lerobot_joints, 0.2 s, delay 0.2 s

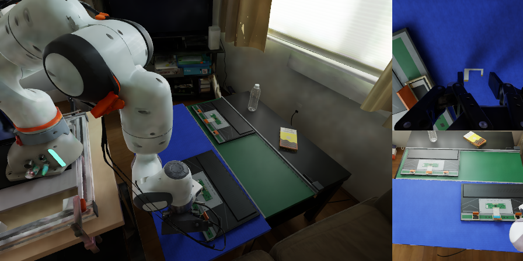R joints -41 67 -4 -120 -34 188 -80, 335 -280 45, 0 -1 -100, -94 34 0, 42. Camera 236 -642 856, 30 69 -66, 92 -40 0
{"j1.pos": -41.5, "j2.pos": 67.1, "j3.pos": -4.3, "j4.pos": -119.7, "j5.pos": -33.9, "j6.pos": 187.9, "j7.pos": -80.1, "grip.pos": 48}

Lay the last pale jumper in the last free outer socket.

{"j1.pos": -41.6, "j2.pos": 68.4, "j3.pos": -4.3, "j4.pos": -118.4, "j5.pos": -33.9, "j6.pos": 188.0, "j7.pos": -80.0, "grip.pos": 47}
